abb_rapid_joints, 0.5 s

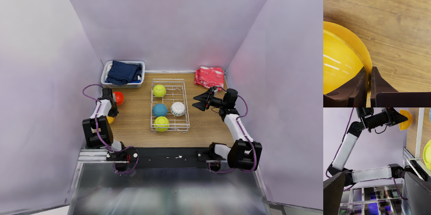R joints -8 65 40 6 -70 70, 270 -165 269, 45 89 -11, -3 -11 -99, 70. L joints 12 86 56 -41 -7 -1, 274 386 68, 27 18 -95, 25 -96 -12, 5. Camera -165 49 952, 49 -1 -87, -1 -100 1
T_ROB_R: MoveAbsJ [-7.8,65.1,40.2,5.9,-70.1,70.2], vmax, fine, tool0;
T_ROB_R: g_MoveTo 70.1;
T_ROB_L: MoveAbsJ [12.2,86.4,55.8,-41.4,-6.8,-0.5], vmax, fine, tool0;
T_ROB_L: g_MoveTo 5.4;

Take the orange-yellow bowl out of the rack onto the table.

T_ROB_R: MoveAbsJ [-9.1,64.3,38.6,5.3,-70.7,70.3], vmax, fine, tool0;
T_ROB_L: MoveAbsJ [12.0,88.2,53.2,-39.5,-8.7,-0.7], vmax, fine, tool0;
T_ROB_L: g_MoveTo 0.0;
